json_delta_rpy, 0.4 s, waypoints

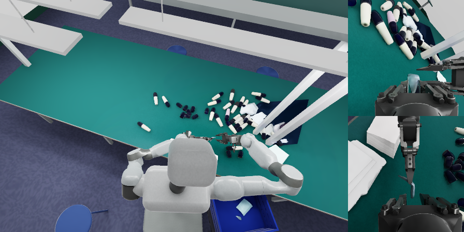R 443 -326 127, 36 51 -78, 89 7 46, 31. L 435 -286 124, 28 -87 -41, -36 -48 80, 23. Camera -115 21 1454, 49 0 -87, 3 -100 1

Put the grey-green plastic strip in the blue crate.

{"right": {"position": {"x": 2.0, "y": 7.2, "z": -9.9}, "rotation": {"roll": -0.6, "pitch": 0.3, "yaw": 0.2}, "grip": 0.00}, "left": {"grip": 0.00}}
